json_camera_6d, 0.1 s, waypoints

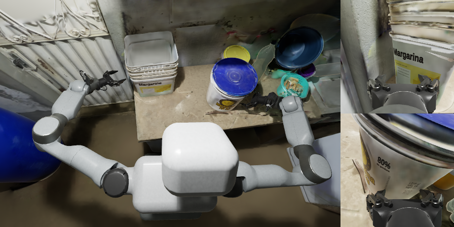R 491 -108 1161, -50 -19 84, 45 -89 7, 89. L -328 -257 1147, 66 -44 61, 69 67 -27, 89. Camera 1126, 1 -39 -92
{"right": {"position": [0.491, -0.108, 1.161], "rotation": [-0.735, -0.421, -0.532, 0.455, -0.888, 0.074], "gripper": 0.089}, "left": {"position": [-0.328, -0.257, 1.147], "rotation": [0.283, -0.603, -0.746, 0.695, 0.665, -0.274], "gripper": 0.089}}

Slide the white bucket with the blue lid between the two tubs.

{"right": {"position": [0.490, -0.108, 1.161], "rotation": [-0.735, -0.419, -0.534, 0.452, -0.889, 0.076], "gripper": 0.089}, "left": {"position": [-0.329, -0.257, 1.148], "rotation": [0.286, -0.606, -0.742, 0.689, 0.669, -0.281], "gripper": 0.089}}
